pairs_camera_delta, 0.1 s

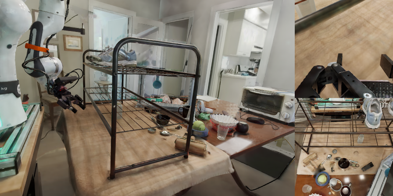R -374 65 874, 75 66 -7, -26 20 -94, 67. Camera 358, 7 -97 -23

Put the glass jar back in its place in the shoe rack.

done
